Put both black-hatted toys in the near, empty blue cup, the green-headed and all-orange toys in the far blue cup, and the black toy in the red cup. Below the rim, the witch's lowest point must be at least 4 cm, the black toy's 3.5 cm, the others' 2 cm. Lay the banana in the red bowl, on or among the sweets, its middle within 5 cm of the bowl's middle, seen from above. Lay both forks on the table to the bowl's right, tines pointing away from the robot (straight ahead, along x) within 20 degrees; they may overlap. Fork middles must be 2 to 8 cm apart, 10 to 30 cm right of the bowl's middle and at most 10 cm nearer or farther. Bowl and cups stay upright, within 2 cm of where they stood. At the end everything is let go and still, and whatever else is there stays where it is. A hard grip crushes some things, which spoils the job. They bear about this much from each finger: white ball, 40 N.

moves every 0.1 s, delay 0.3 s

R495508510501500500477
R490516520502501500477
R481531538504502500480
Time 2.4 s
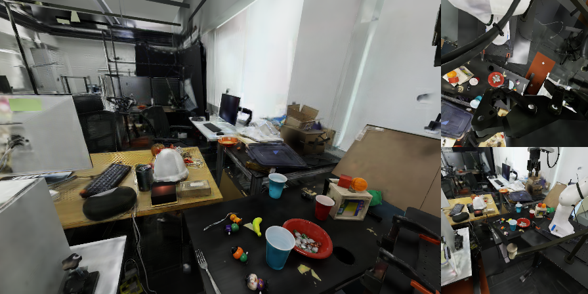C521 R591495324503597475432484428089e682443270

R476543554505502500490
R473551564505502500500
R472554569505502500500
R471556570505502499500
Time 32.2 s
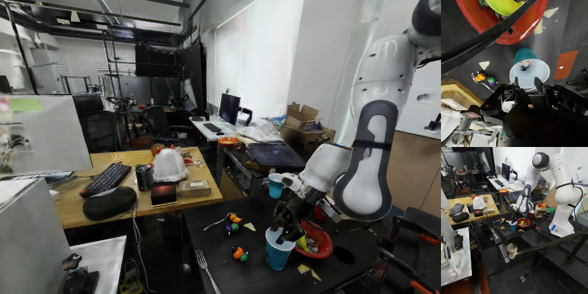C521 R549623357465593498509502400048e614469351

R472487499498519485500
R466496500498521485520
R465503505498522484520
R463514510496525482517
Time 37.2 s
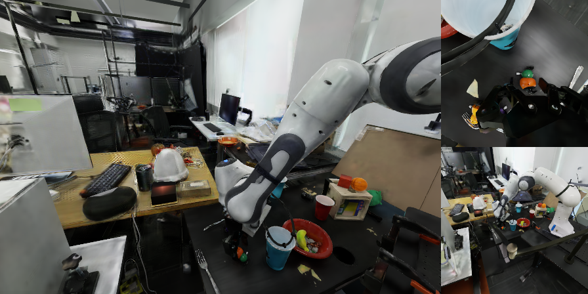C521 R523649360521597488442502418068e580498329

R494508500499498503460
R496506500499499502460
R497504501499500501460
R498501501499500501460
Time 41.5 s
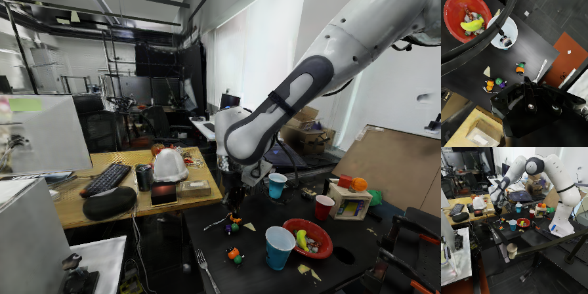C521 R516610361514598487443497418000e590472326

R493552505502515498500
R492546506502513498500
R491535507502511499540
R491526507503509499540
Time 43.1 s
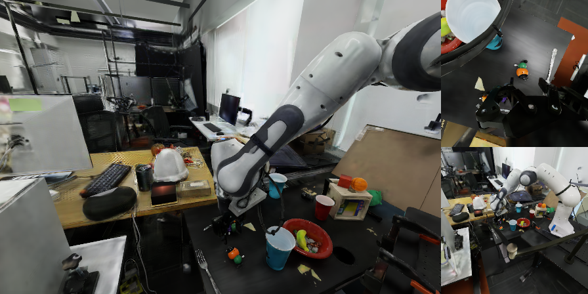C521 R514634361514598483425499433068e583490330

hold
hold
hold
hold
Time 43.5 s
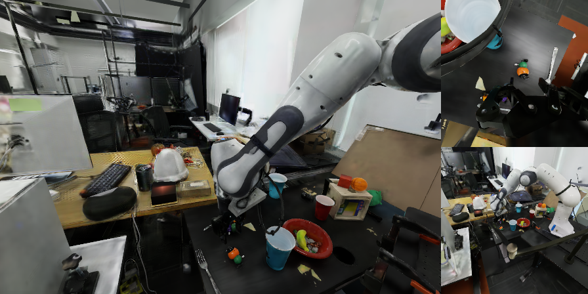C521 R514634362514598484425500434068e583490329

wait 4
R502511498
R504522496
R505532494
R505538493500499500500
R502535493
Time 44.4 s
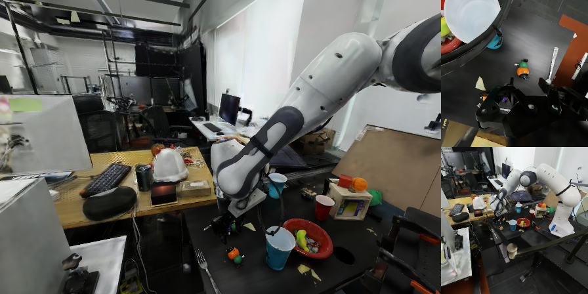C521 R515635361514598484425500434068e582491329

R500530493
R498523495
R497517496
R497513496
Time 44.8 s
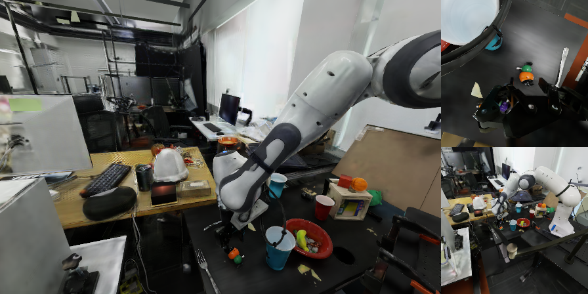C521 R517645360515598485425501434068e581497329

R497510496
R496506496
R496504497
R496501497
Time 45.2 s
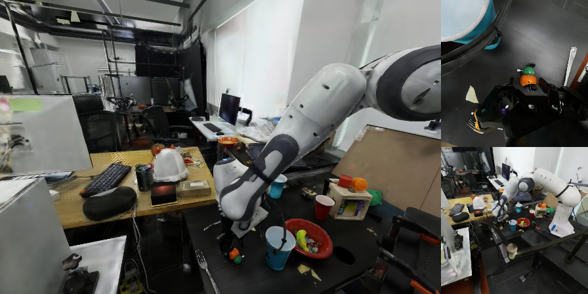C521 R518650360515598485425501434068e580501329

R497500497
R498500496
R498500496
R499500496499500500460
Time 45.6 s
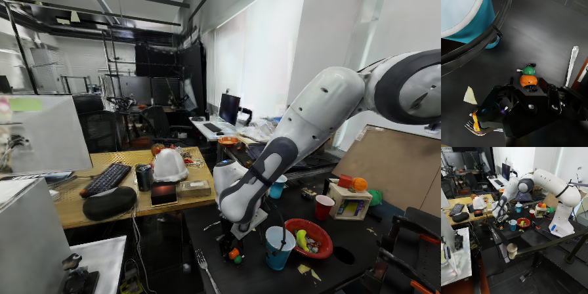C521 R517652360515598485425501434068e580502329

R499500498499500500460
R500500500500500500460
R500500501500500500460
R500500501500500500460
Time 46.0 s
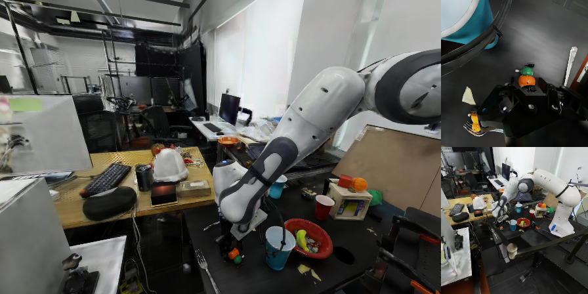C521 R517652359515598485425501433059e580502329

R501501501500500500460
R501501501500500500460
R501486501500500500460
R501471501
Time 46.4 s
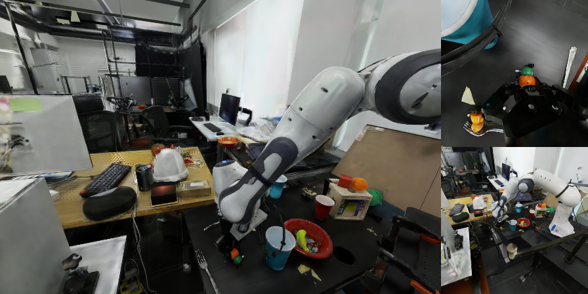C521 R517652358515598485425501433042e580502329

R501445500
R503421499
R509403497
R514393495499500497490
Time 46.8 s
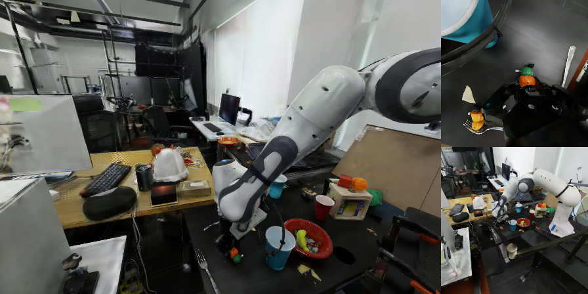C521 R516650359514598485425500433042e580500329

R524392494500500498490
R533396493502500499490
R550419492506500501490
R564441490510500504490
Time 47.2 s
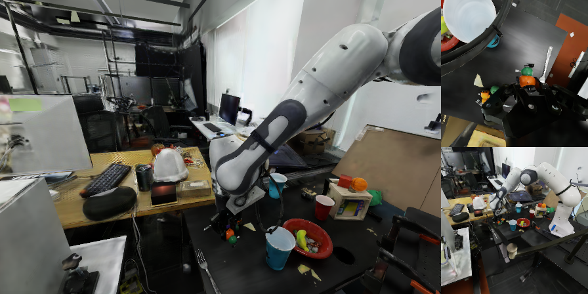C521 R511627361511598485425498434042e584485327

R574467490513499506490
R578485488515499508490
R578498487515499509490
R574505488515499509490
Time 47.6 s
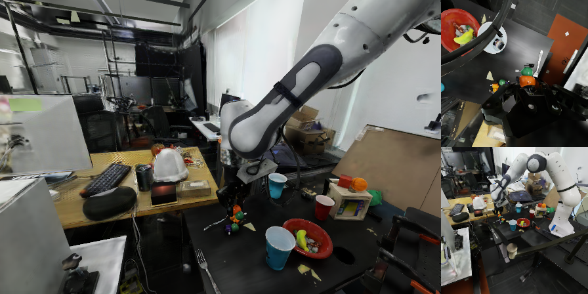C521 R517604361506599489425497434042e594466323

R568511488514499509490
R561515489513499508490
R551516489510499507490
R542515490508499506490
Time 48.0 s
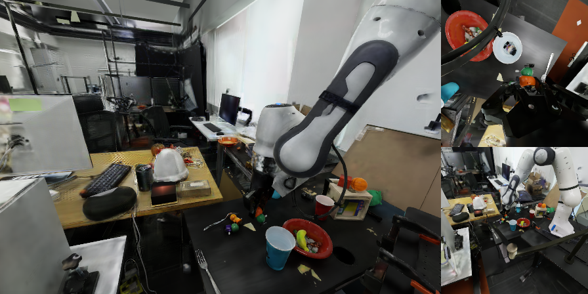C521 R534606361495600503425499434042e601456319

R530514493506499504490
R522514495505499503490
R514512496503499502490
R509511496
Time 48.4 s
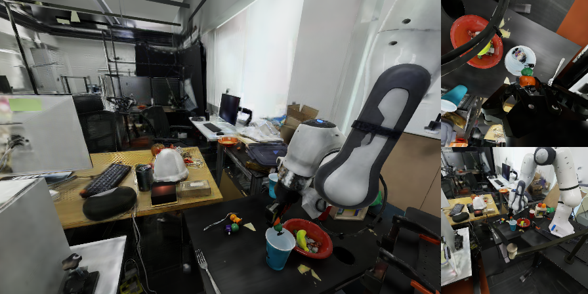C521 R548612359488598514425500434042e601455318

R506506496
R504502495
R502499495
R502498495
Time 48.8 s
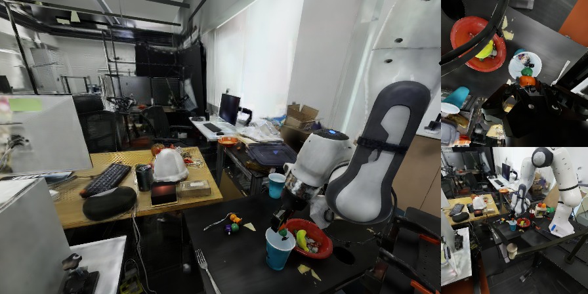C521 R551617359486598517425501434042e598458319

R502498495
R502498495
R503498496
R504498497
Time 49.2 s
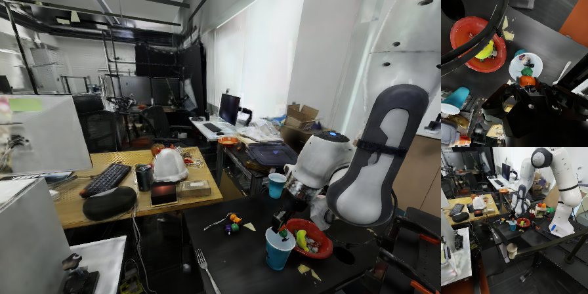C521 R552617359486598517425501434042e598459319

R504498498
R503498499
R502497500
R501497501
